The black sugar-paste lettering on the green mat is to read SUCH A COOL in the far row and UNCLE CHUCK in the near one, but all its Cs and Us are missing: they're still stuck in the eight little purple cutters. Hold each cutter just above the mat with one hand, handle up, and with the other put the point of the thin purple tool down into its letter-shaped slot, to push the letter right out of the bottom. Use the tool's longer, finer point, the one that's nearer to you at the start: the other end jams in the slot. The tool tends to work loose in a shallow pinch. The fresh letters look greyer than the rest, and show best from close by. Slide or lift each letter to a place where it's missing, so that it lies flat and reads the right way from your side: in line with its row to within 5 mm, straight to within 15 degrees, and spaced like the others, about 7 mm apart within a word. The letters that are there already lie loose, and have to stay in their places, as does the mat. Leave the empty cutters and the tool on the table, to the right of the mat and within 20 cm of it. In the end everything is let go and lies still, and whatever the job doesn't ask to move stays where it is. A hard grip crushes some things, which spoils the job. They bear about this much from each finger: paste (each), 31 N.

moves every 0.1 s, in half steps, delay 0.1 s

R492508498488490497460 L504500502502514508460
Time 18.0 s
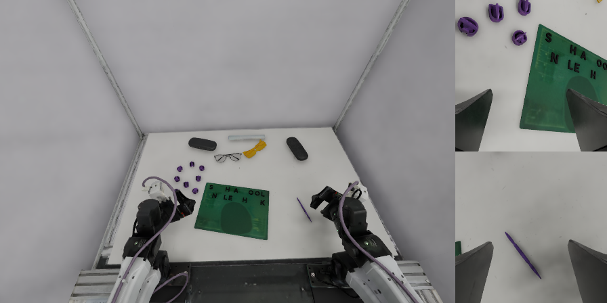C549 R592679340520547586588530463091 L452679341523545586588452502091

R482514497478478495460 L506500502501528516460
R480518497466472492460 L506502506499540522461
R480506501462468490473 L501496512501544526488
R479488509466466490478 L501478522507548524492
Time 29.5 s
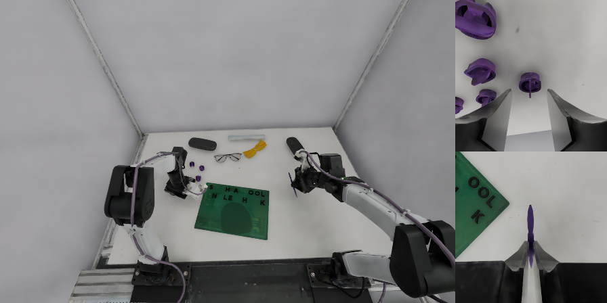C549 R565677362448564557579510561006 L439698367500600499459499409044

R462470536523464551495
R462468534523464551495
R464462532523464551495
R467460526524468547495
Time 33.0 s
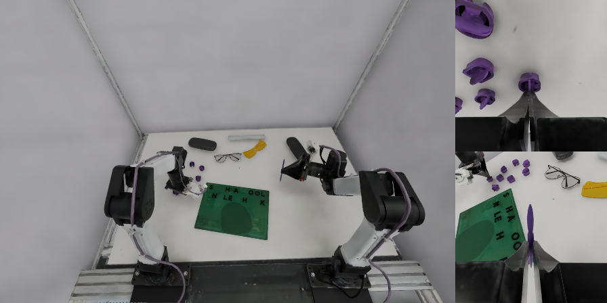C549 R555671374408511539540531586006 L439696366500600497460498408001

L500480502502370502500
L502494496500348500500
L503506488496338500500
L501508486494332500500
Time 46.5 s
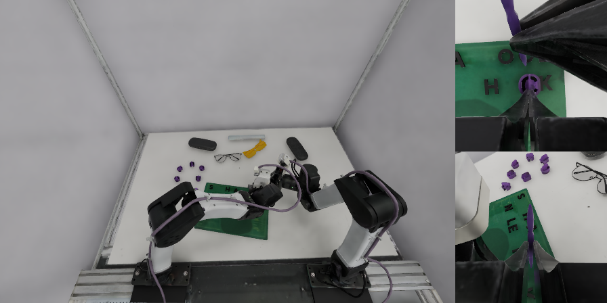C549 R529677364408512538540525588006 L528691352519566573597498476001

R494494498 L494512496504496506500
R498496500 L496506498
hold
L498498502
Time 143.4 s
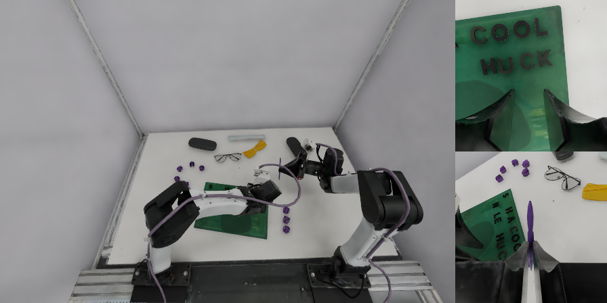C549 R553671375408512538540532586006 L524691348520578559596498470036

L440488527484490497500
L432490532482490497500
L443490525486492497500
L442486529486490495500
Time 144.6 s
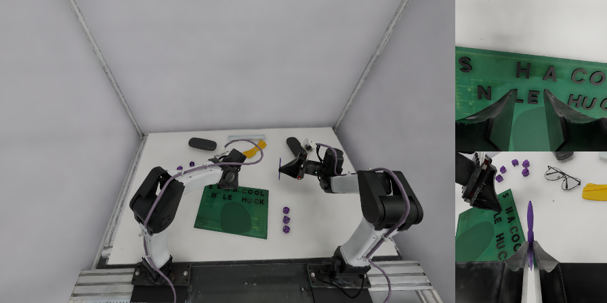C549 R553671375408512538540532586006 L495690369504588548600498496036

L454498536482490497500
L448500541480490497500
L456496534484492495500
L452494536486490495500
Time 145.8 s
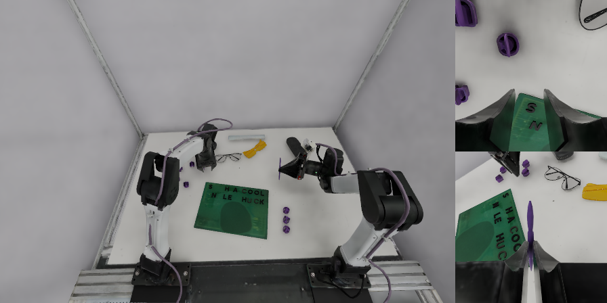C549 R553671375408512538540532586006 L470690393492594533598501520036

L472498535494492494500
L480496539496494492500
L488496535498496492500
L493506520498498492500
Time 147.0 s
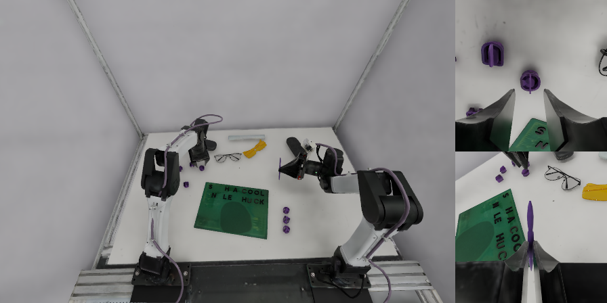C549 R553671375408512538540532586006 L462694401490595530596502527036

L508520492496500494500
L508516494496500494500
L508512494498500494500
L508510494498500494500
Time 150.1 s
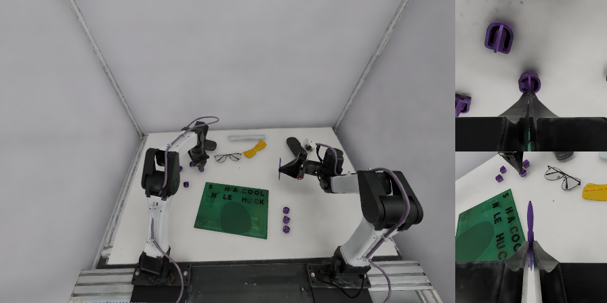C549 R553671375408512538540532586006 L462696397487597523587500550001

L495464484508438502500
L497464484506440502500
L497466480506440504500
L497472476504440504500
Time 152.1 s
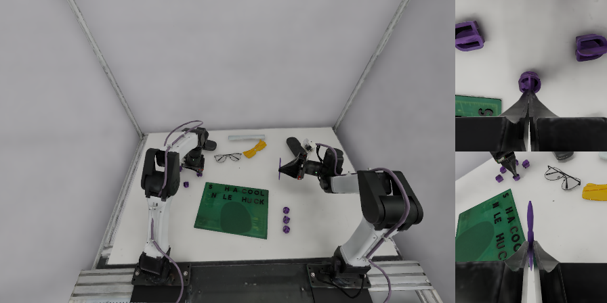C549 R553671375408512538540532586006 L461697389474596502504499600001

L505492490
L503492490
L505492490500502506500
L505492490500502506500
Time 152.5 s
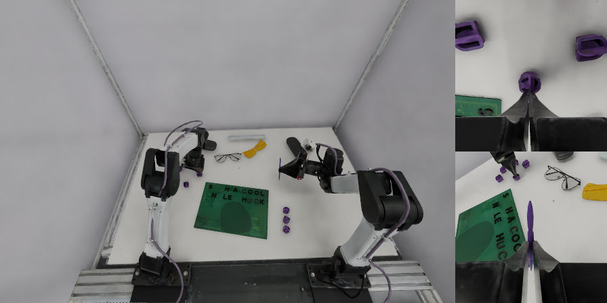C549 R553671375408512538540532586006 L461697389473596502503499600001

L503492490
L502492492
L498492492
L496492496
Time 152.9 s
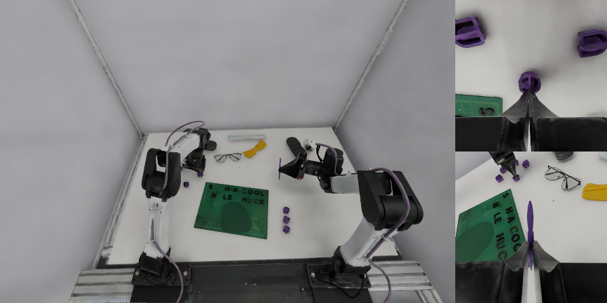C549 R553671375408512538540532586006 L462697389472596503504498600001

L494492496
L496492496
L498494500
L498498500
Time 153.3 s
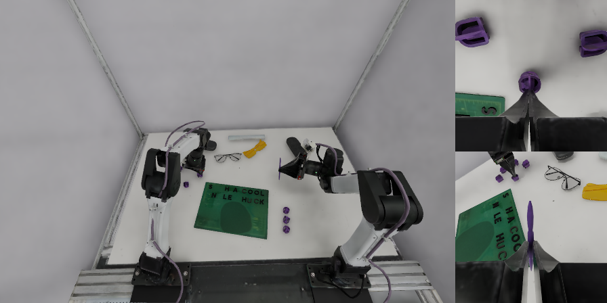C549 R553671375408512538540532586006 L462696388471596502504499600001

hold
hold
hold
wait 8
L500500504500500500532
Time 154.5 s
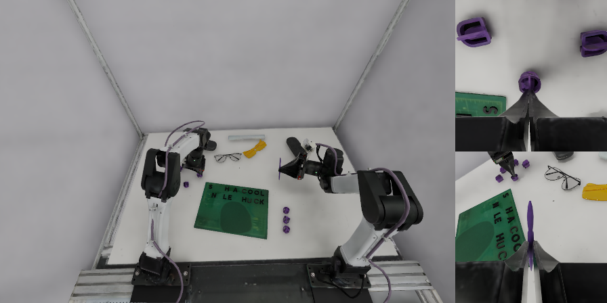C549 R553671375408512538540532586006 L462696388471596502504499600001

L500500504500500500532
L500500504500500500527
hold
hold
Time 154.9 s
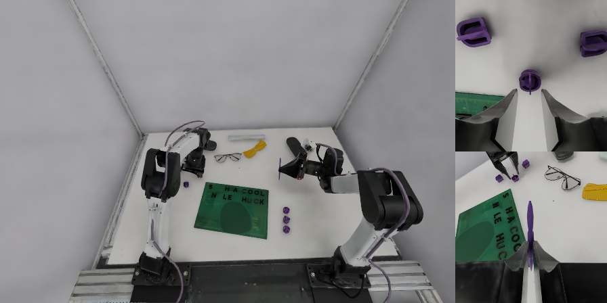C549 R553671375408512538540532586006 L462696388471596502504499600031

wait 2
L502482502501500482500
L504464502500500466500
L508448498499502450500
L510432501501502440500
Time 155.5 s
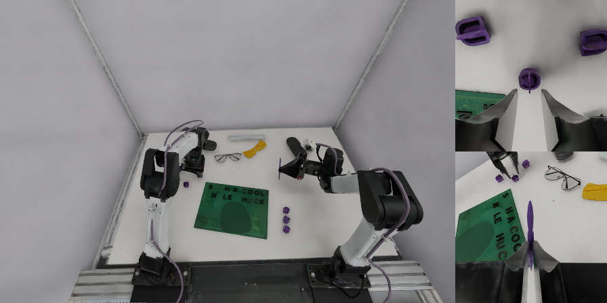C549 R553671375408512538540532586006 L461695388476597501504500600031

L516444497496552454500
L524462493494602468500
L528482492493644484500
L527500487490666491500
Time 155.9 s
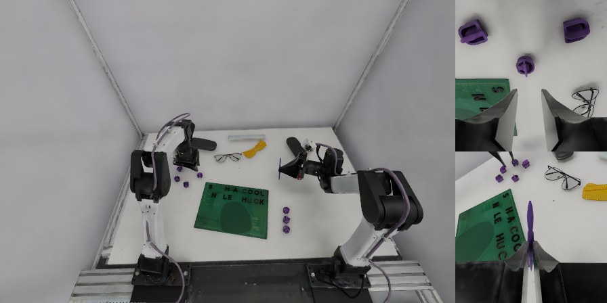C549 R553671375408512538540532586006 L459685390494600505523496597031

L519522479486674499500
L519530473484680503500
L517524475486682503500
L515516481488684501500
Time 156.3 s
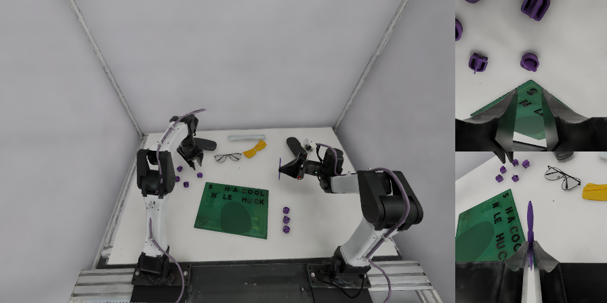C549 R553671375408512538540532586006 L459685391496600506584500554031

L513514485490684501500
L511516489490684501500
L511520491490684501500
L510520495490684501500
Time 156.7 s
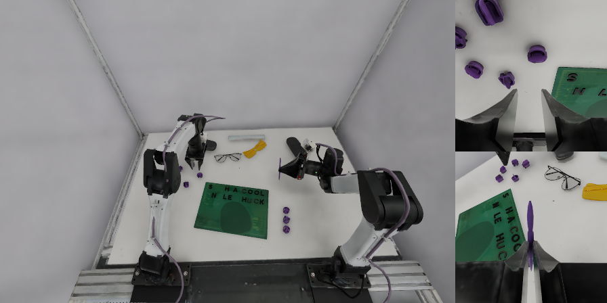C549 R553671375408512538540532586006 L460684390497600505596504474031

L510522495490682501500
L510520493490682501500
L522508503503640482516
L537494516512600463516
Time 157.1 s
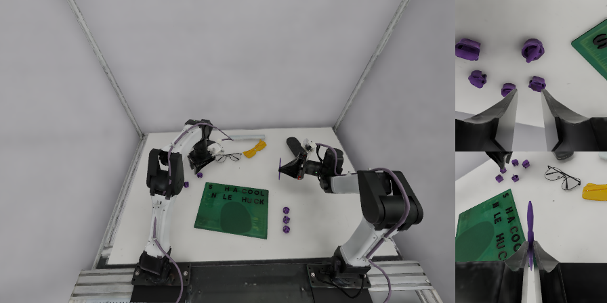C549 R553671375408512538540532586006 L459688389495600498547500412033

L539488520515562449511
L537492516513542441500
L526498505509530438500
L524502501507524438500
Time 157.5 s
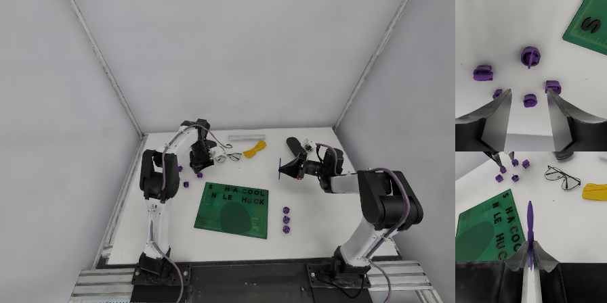C549 R553671375408512538540532586006 L461686390512599501516499401045

L530498500507522436500
L536494500509522434500
L538492498507522434500
L536490496507522434500
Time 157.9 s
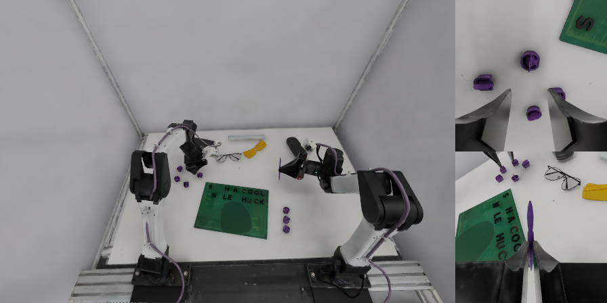C549 R553671375408512538540532586006 L459687390534594501509498400045

L536488494509522434500
L537488490508522432500
L534488492507520434500
L532486496509518434500
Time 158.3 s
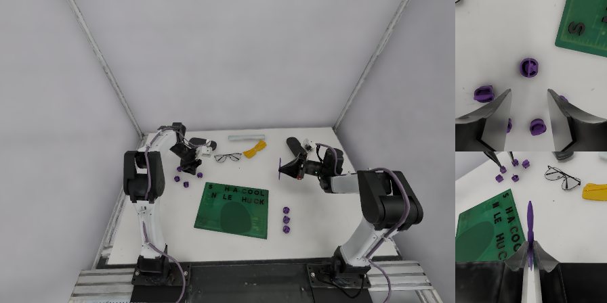C549 R553671375408512538540532586006 L459687390554584500502499400045

L528500497507514444500
L524516499505512450500
L526536493498508462500
L529548488494506470500
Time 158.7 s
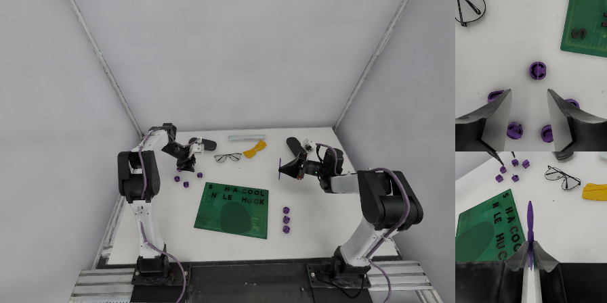C549 R553671375408512538540532586006 L458685392568573502497506400045

L529548486493504476500
L529540488495504478500
L527536487495502478500
L525536487493502480500
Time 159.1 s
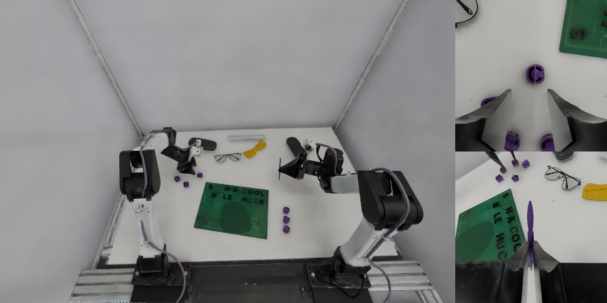C549 R553671375408512538540532586006 L458690391570571501496505400045

L525538483493502480500
L523540483491502479500
L523534481491502479500
L523528485493500480500
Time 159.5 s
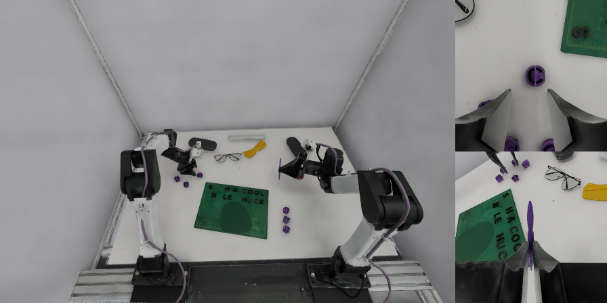C549 R553671375408512538540532586006 L459692391571571500496505400045

L523522485493500480500
L523520485493500480500
L523516487493500482500
L523516487493500482500
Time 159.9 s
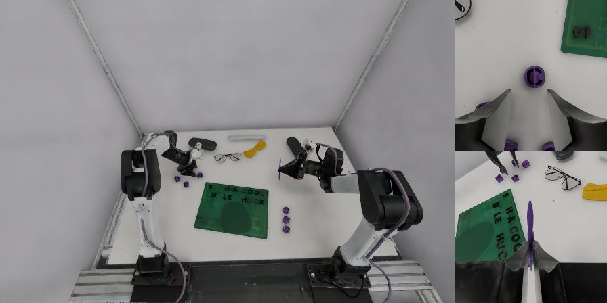C549 R553671375408512538540532586006 L459694391571570500495504400045

L521514487493500482500
L517510491495500486500
L512500497499500490500
L508492502502500494500
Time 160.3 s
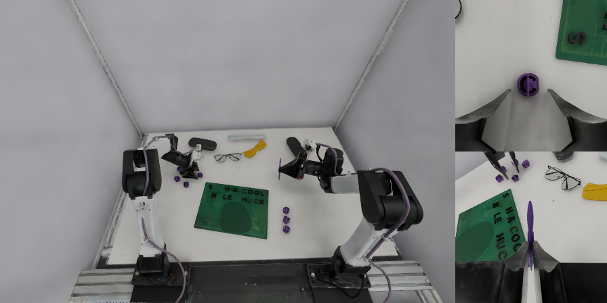C549 R553671375408512538540532586006 L461697389575566497496501400045

L504492502
L502494500
L500496500
L498496500
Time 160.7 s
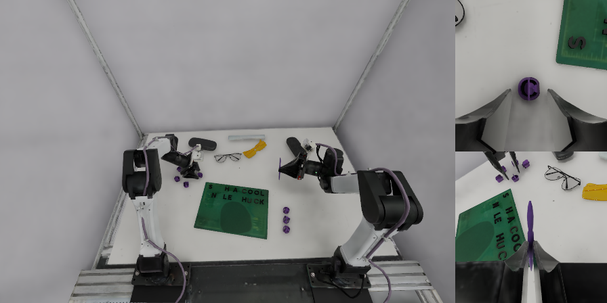C549 R553671375408512538540532586006 L462696389577564498496501400045

L498494500
L498496500
L498496500
L498494502
L498494502
L498494502
L498494502
L498494502
L498494502
L498494502
L498496502
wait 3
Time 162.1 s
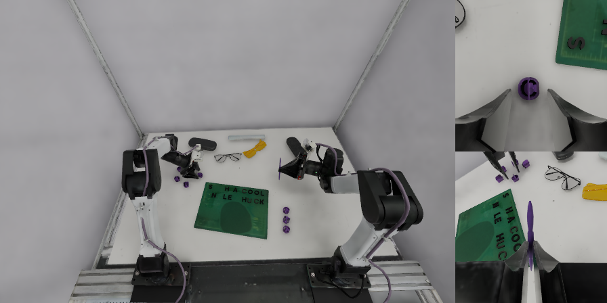C549 R553671375408512538540532586006 L462696389577564498496502400045

hold
L498502500500500500460
L500502500500500500460
L500500500500500500467
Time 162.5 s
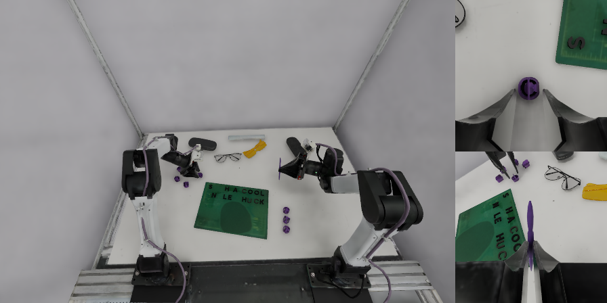C549 R553671375408512538540532586006 L462696389577564498496502400019

hold
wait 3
L500480494496500500500
L501460488492500500500
L500438508498494500500
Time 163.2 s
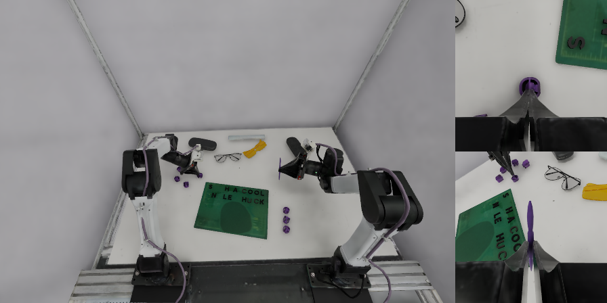C549 R553671375408512538540532586006 L462696389577564498496501400001

L498420536508490500500
L510424539512476501500
L523440525508464500500
L540464496502454500500
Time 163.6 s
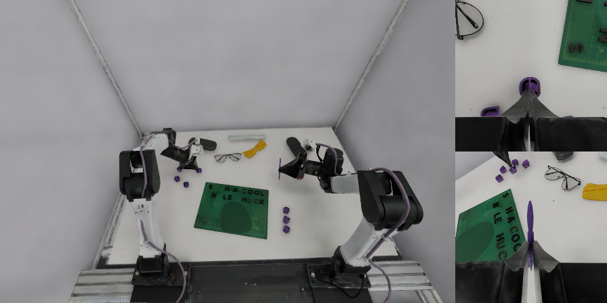C549 R553671375408512538540532586006 L461687391576564504501504400001

L555484481498448498500
L569496482498444498500
L569496490500440496500
L564494497502436496500
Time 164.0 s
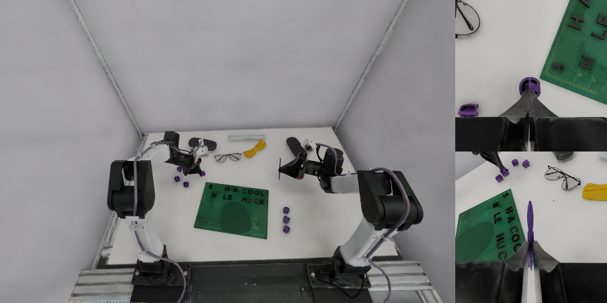C549 R553671375408512538540532586006 L468684383573566518522501403001

L560492501504434494500
L560492501504434494500
L560492499506432494500
L558492499506432494500
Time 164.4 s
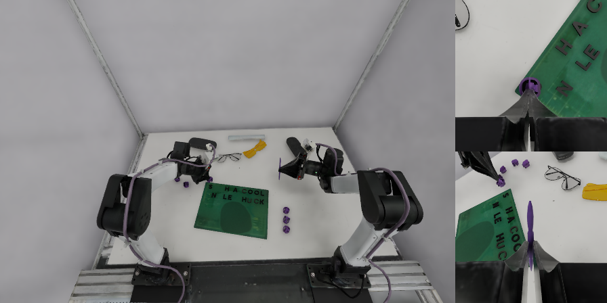C549 R553671375408512538540532586006 L477685375565567535547500412001

L556490497506430494500
R472496505504500500495 L554488499508428492500
R443494509510500501495 L552490497508428492500
R419494508510498503495 L546492498508432492500
